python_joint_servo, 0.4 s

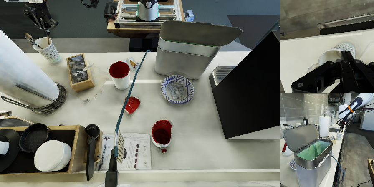R joints -21 18 -21 -110 -15 137 -23, 473 -468 149, -5 -34 -94, 13 93 -34, 4. Camera 982 5 557, -46 -3 -89, -6 100 0
arm.servo_j([-0.360, 0.318, -0.370, -1.917, -0.253, 2.397, -0.402])
arm.gripper.move(0.004)

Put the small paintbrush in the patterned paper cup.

arm.servo_j([-0.363, 0.301, -0.367, -1.952, -0.233, 2.451, -0.412])
arm.gripper.move(0.000)
